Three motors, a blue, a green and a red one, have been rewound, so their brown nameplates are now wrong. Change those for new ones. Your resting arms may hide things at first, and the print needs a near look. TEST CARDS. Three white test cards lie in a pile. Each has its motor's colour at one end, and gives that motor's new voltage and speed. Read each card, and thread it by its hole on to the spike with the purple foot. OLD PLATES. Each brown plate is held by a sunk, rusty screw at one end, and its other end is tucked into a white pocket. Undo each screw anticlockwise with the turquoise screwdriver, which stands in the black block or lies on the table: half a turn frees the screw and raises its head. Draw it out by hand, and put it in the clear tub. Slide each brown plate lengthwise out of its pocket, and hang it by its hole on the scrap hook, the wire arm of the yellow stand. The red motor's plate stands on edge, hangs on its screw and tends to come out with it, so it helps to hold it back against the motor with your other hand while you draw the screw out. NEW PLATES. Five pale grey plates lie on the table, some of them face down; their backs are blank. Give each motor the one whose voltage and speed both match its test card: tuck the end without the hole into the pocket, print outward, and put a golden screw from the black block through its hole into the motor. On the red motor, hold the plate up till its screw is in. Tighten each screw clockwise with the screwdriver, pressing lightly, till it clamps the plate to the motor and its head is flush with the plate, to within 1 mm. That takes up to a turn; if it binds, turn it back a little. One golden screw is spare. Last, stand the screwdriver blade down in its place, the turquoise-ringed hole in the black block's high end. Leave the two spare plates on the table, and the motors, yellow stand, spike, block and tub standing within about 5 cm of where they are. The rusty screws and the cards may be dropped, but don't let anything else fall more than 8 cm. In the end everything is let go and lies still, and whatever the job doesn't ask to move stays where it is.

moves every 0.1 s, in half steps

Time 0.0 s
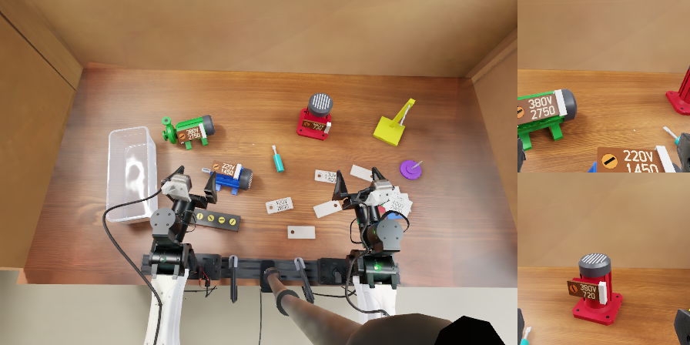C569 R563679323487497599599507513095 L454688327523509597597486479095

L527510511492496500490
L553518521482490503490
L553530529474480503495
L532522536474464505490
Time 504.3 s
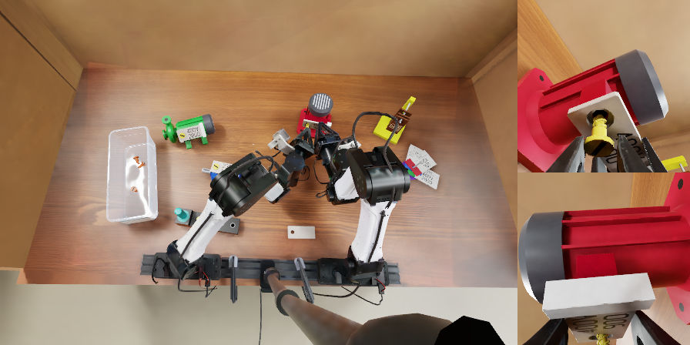C569 R548711375477509597498599490040 L537711372533506594541409492019

L492478508512502533500
L492476508507502516500
L492476508502502496500
L492476510497504480500
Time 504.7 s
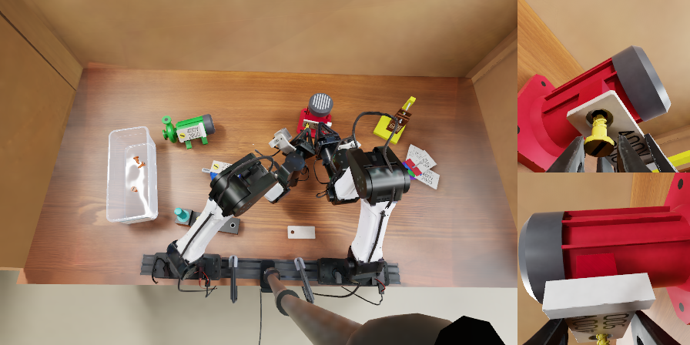C569 R548711375477509597498599490040 L537711372533506594548413489019

L492478510495504470500
L494484510495504484500
L497490512498506498500
L497490512500506504500
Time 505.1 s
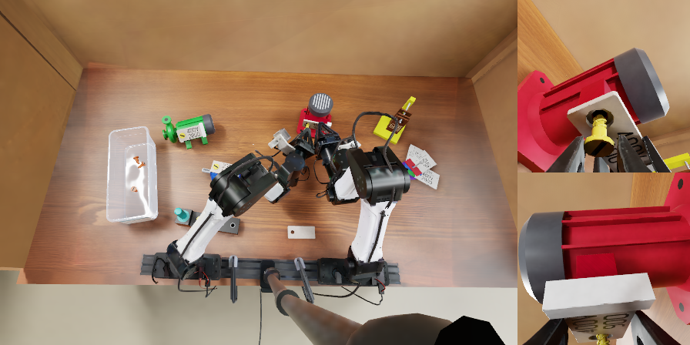C569 R548711375477509597498599490040 L537711372533506594544410491019

L497488512500506502500
L497488512500506502500
L497488512
L497488512
L497488512
L497488512
L497488512
L497488512
L497488512
L497488512
L497488512
L497488512
L497488512
L492488510500502500500
L488488509500498500500
L485486511497496488500
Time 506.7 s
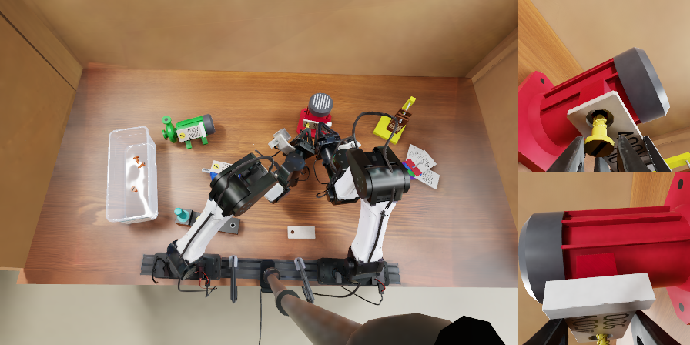C569 R548711375477509597498599490040 L537711372533506594544411491019

L479486511497494476500
L479486513499492488500
L477486513502492504500
L477486513505490520500
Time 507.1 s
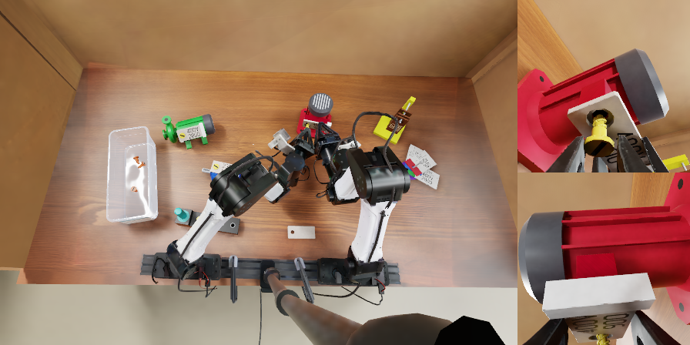C569 R548711375477509597498599490040 L537711372533506594542410491019

L477484513507490528500
L475482515504490506500
L473480515499490482500
L479484515497492484500
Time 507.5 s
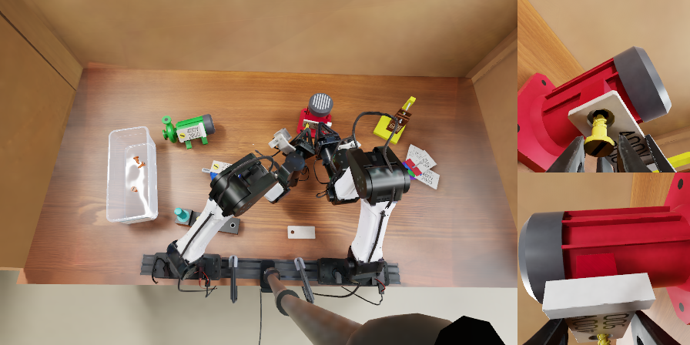C569 R548711375477509597498599490040 L537712372532507594546412490019

L483488515498494494500
L489490515498498500500
L493490514498502500500
L493490514
L491490516
L491488516
L491488516
L491488514
L491488514
L491488516
L491490516
L491488516
L491488514
L491488514
L491488514
L491490516
L493484512502500498500
L492478508506500498500
L490476508506500498500
L488472509508498498500
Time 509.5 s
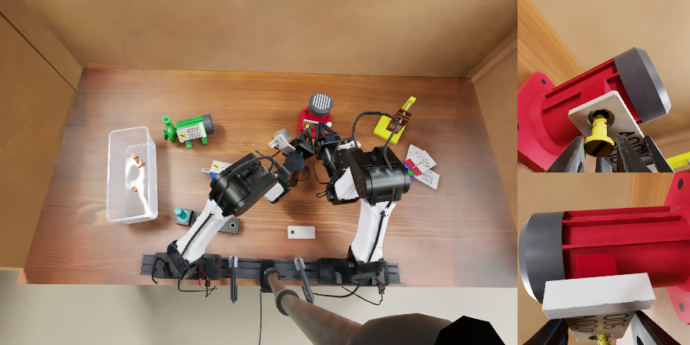C569 R548711375477509597498599490040 L537712372532506594546412490019

L486470509508496496500
L484466509510496494500
L482466509510494494500
L482466509508494494500
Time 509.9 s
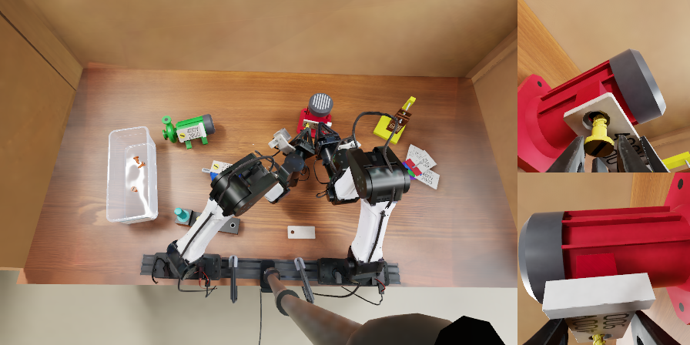C569 R548711375477509597498599490040 L537711372533504594545412489019

L480466509508494494500
L480462509508494494500
L483464511508494494500
L483464511508494494500
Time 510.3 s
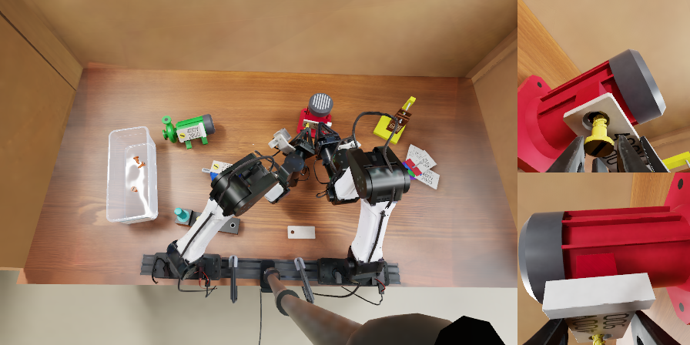C569 R548711375477509597498599490040 L537711372532504594546412488019

L485470511506496494500
L489476513502498494500
L491480512500500494500
L491484512498500494500
L495490512496502496500
L495490514496502496500
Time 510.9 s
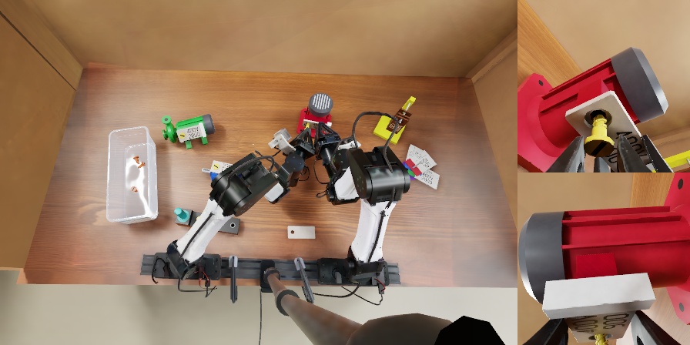C569 R548711375477509597498599490040 L537711372533505594546412489019

L493486514
L493484514
L493484514
L493484514
L493484514
L493484512
L493484514
L493484514
L493484514
L493484512
L493484514
L493484514
L493484514
L487484513498496496500
L481486513498492496500
L479484513500490496500
L475484513500488496500
L473484513500488496500
L471484513500486496500
L469484516500486498500
L467484516500484498500
L467484516500484496500
L467484516500484496500
L467484516500484496500
L467484516500484496500
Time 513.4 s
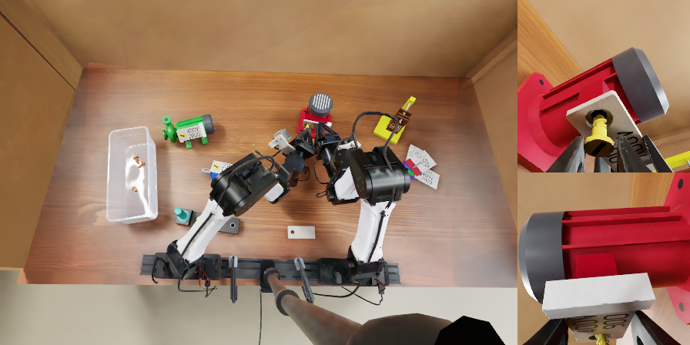C569 R548711375477509597498599490040 L537711372532505594545412489019

L467484516500484496500
L469484514500486496500
L477482511502490498500
L477484511502490498500
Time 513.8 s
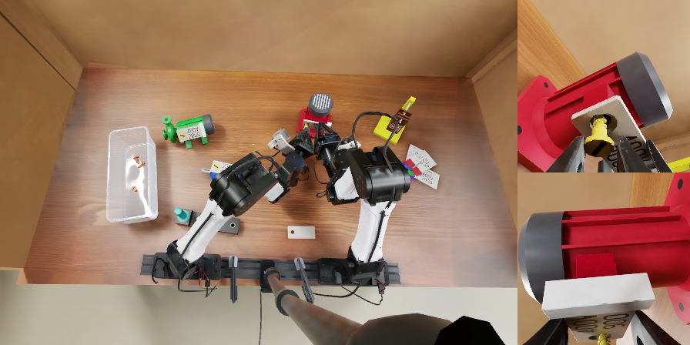C569 R548711375477510597498599490040 L536712373530506595545411491019

L477484511502490498500
L479484511502490498500
L478484509502490498500
L478484509502490498500
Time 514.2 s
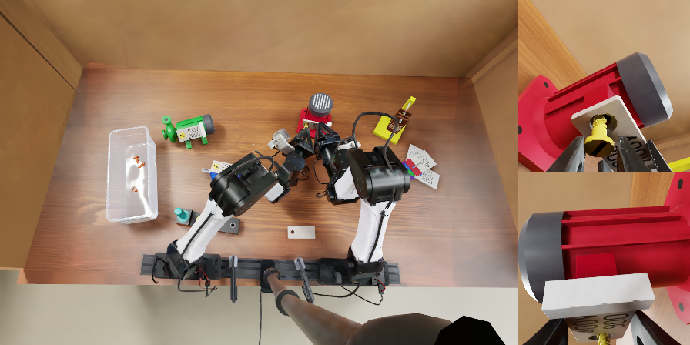C569 R548711375477510597498599490040 L536712373530507595546411492019

L478484509502490498500
L478486509504490498500
L479486511504490498500
L478486509504490498500
L478486509504492498500
L478486509504492498500
L478486509502492498500
L478486509502492498500
L480486509504492498500
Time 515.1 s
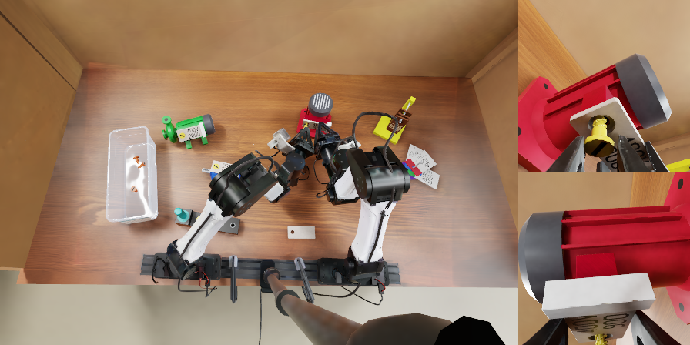C569 R548711375477509597498599490040 L536711373530507595545411492019

L480490509502492498500
L480490509502492498500
L480490509502492498500
L482492509502492498500
L482492509502492498500
L482492509502492498500
L482492509502492500500
L482492509502492500500
L482492509502492498500
L484492509502492498500
L484492509502492500500
L482492509502492500500
L484492509502494498500
L484492507502494500500
L485492511502494504500
L487492513504494510500
L489492517505496514500
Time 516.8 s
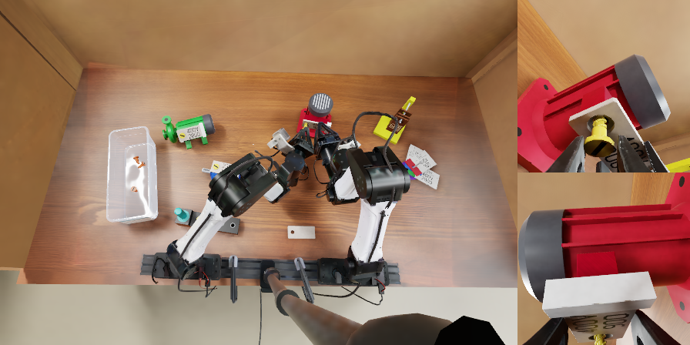C569 R547711375477509597498599490040 L536711373530506595547412491019

L487490519505496516500
L491490518502498504500
L491490518500498490500
L493492518497500478500
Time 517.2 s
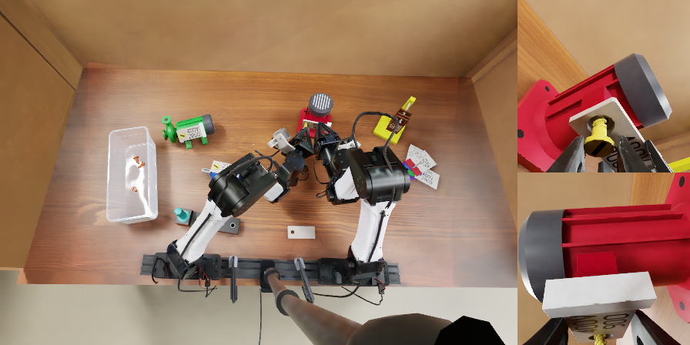C569 R547711375477509597498599490040 L536711373530507595548413491019

L495492518497502472500
L495492518499502482500
L497494516502502496500
L497494516504500506500
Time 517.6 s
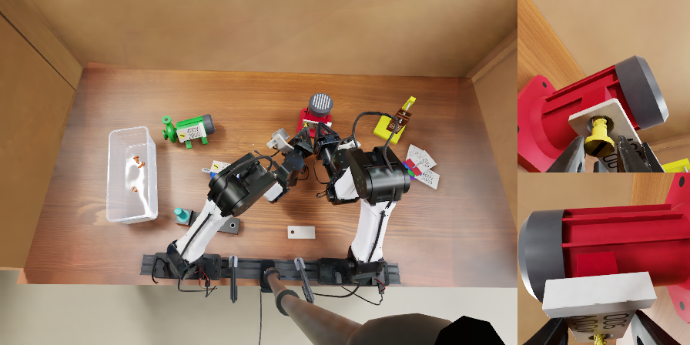C569 R547711375477509597498599490040 L536711373531507595543410492019

L499494516505502512500
L499494516505502516500
L501494516505502518500
L501492516505502514500
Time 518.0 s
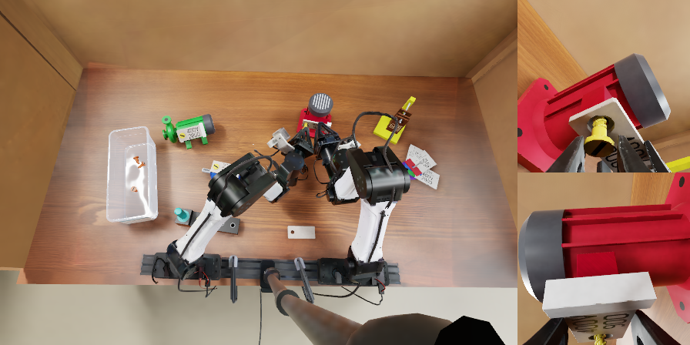C569 R547711375477509597498599490040 L536711373531507595548413491019

L499492516502502508500
L499494516
L499494516
L499494516
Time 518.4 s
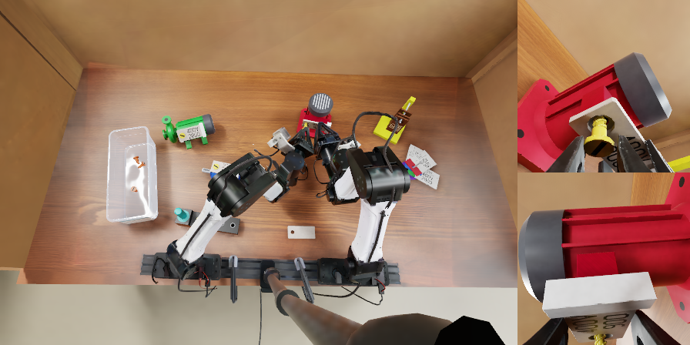C569 R547711375477509597498599490040 L536711373531507595550414491019

L501494516
L499494516
L499494516
L499494516
L499494516
L499494516
L499492516
L499494516
L501494516502502496500
L503494516500504490500
L505494514497504486500
L505496514497506480500
L505496514497504478500
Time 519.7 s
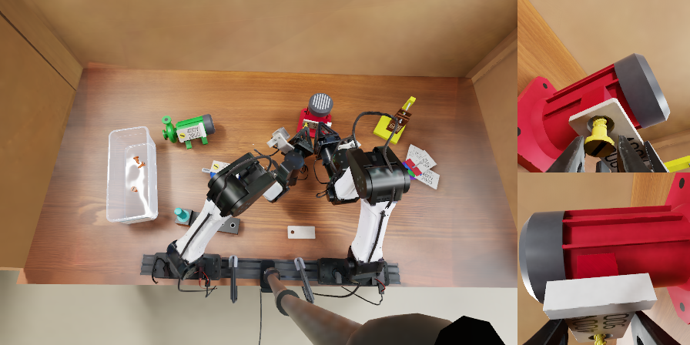C569 R548711375477509597497599490040 L536711373532507595545411492019

L505498512497506476500
L507498512499506488500
L507498512502506502500
L509498512505504512500
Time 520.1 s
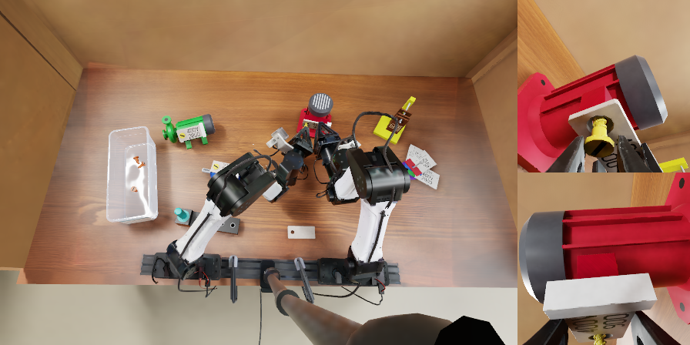C569 R548711375477509597497599490040 L536711373532507594541409493019

L509498512505506518500
L509498512505506520500
L511498512505506524500
L510498510505506512500
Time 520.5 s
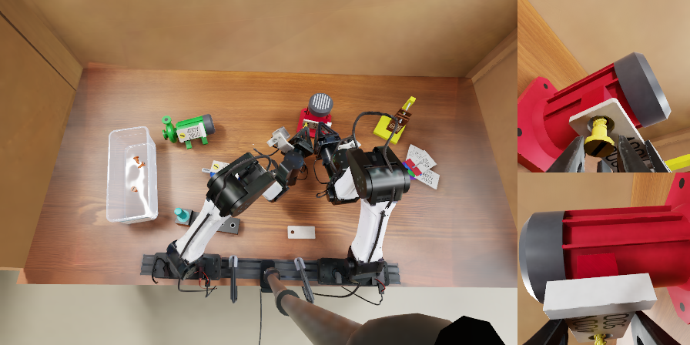C569 R548711375477509597497599490040 L536711373532508594548413491019

L510498510502506500500
L512500509500508492500
L512500509497508486500
L514500509497508482500
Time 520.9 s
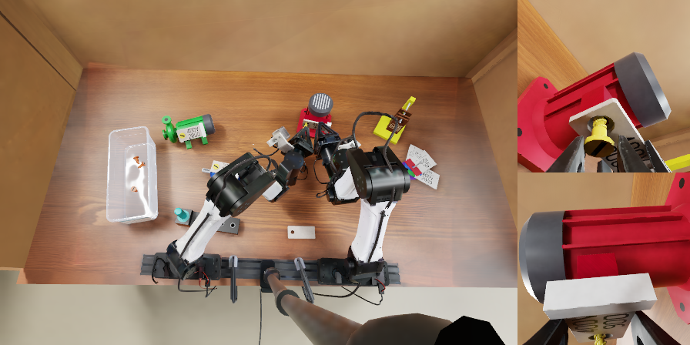C569 R548711375477509597497599490040 L536711373532508594547412491019

L514500509497510480500
L514500509497510484500
L514502509499510488500
L514502509500508492500
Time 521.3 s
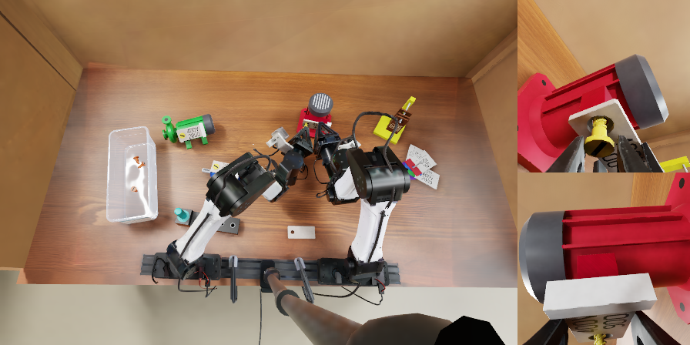C569 R548711375477509597497599490040 L536711373533508594542410493019

L514502509500508494500
L514502509502508496500
L514502509502508496500
L514502509502508496500
L514502509502508496500
L514502509502508496500
L514502509502508496500
L514502509502508496500
L514502509502508496500
L514502509502508496500
L514502509504508508500
L516502509507510520500
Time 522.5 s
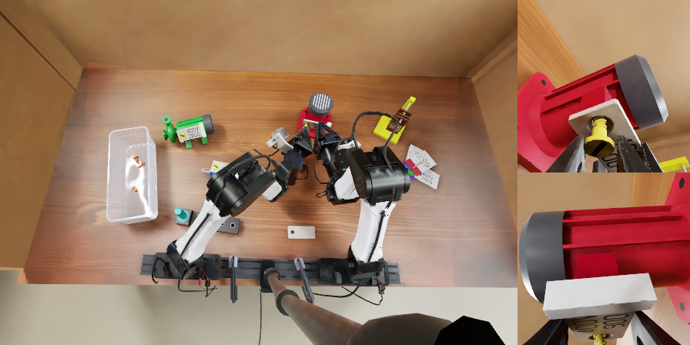C569 R548711375477509597497599490040 L536711373533508594543410493019

L516502507507510530500
L518500507510510534500
L520500507505510518500
L520500505500510498500
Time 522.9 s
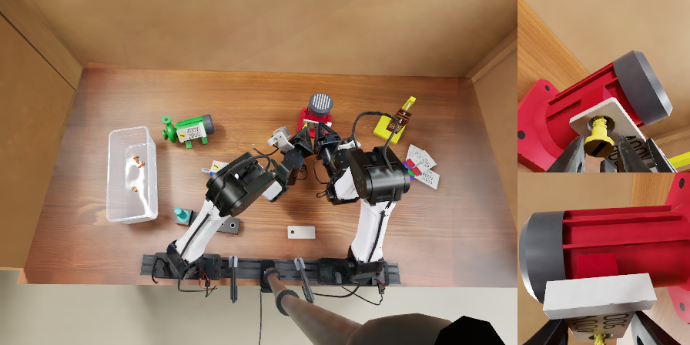C569 R548711375477509597497599490040 L536711373532508594552415490019

L522500505497512484500
L522500505495512476500
L522500505493512470500
L522502505492514466500
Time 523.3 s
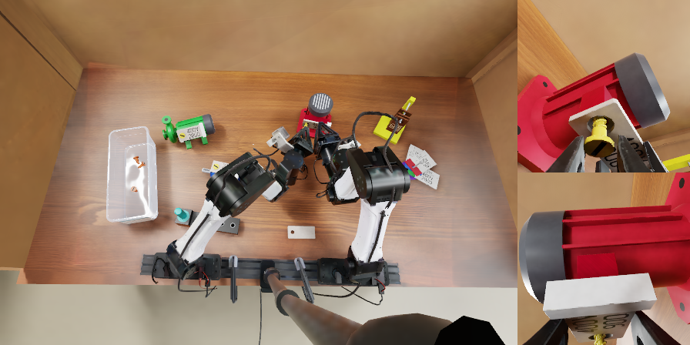C569 R548711375477509597497599490040 L536711373533508594544411492019

L524502505497514484500
L524502505502514502500
L524502505507512518500
L524502505509512526500
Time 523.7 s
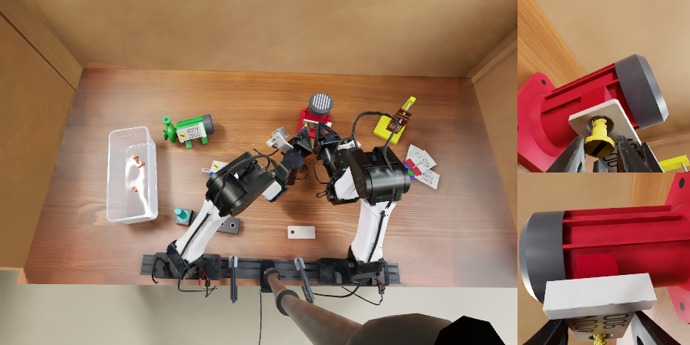C569 R548711375477509597497599490040 L536711373533508594544410492019

L524502505507512522500
L524502505505512514500
L524500505502512508500
L524500505502512506500
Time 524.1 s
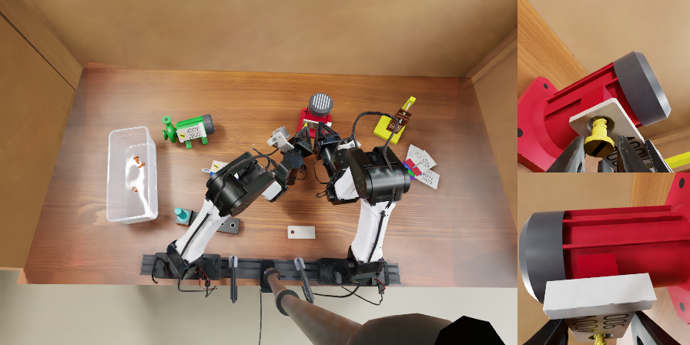C569 R548711375477509597497599490040 L536711373533508594549413490019

L524500505502512504500
L524500505502512504500
L524500505502512504500
L526500505500512502500
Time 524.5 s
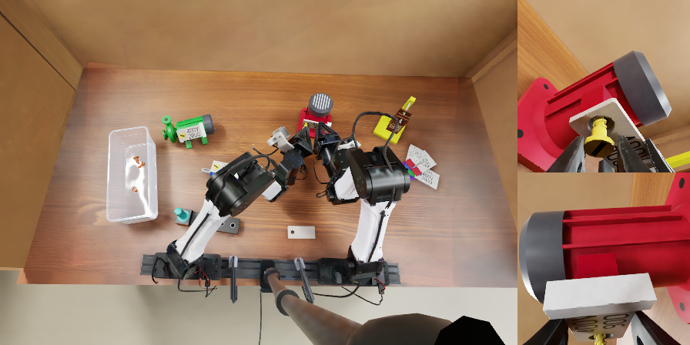C569 R548711375477509597497599490040 L536711373533508594550414490019

L524502505500512502500
L524500505500512502500
L524500505500512502500
L524500505500512502500
L526500505500512502500
L526500503500512498500
L526500503500512494500
L526502503498512490500
L526502503497514486500
L526502501495514484500
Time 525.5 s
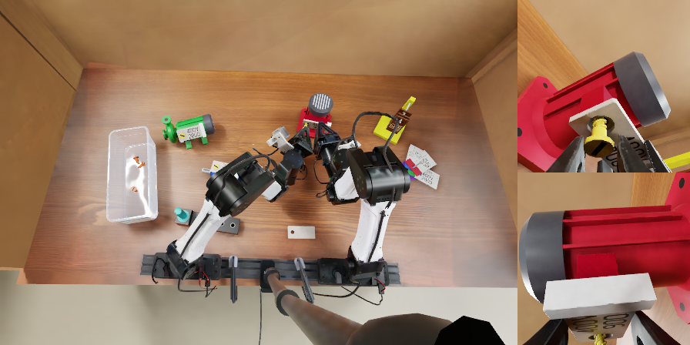C569 R548711375477509597497599490039 L536711373533508594547412491019

L526504501495514484500
L526504499497514484500
L526504499497514484500
L526506499498514492500
